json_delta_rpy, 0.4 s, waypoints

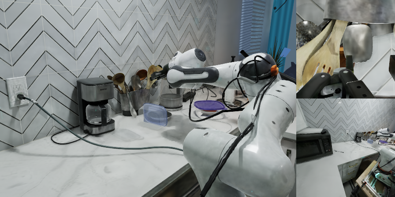R 673 514 234, 36 82 -44, -91 41 1, 46. Camera -535 -57 483, 86 44 -26, 45 -89 0

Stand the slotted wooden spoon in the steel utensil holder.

{"arm": {"position": {"x": -0.6, "y": -2.1, "z": 0.3}, "rotation": {"roll": -0.9, "pitch": 0.0, "yaw": -0.7}}}
